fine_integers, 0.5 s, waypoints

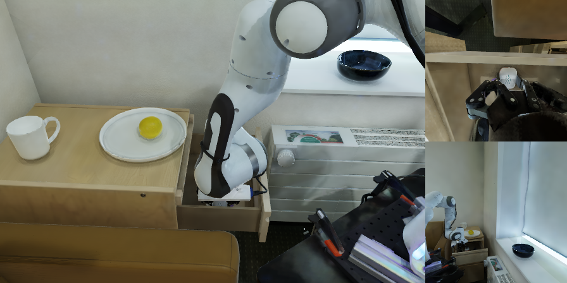R 467 202 31, 0 0 -100, 56 83 0, 45. Camera -71 564 829, 66 -41 -64, -53 -85 0
46736,20203,3083,9211,30014,-54,4468

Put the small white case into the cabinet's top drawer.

46762,20214,3038,9200,30006,-47,6444
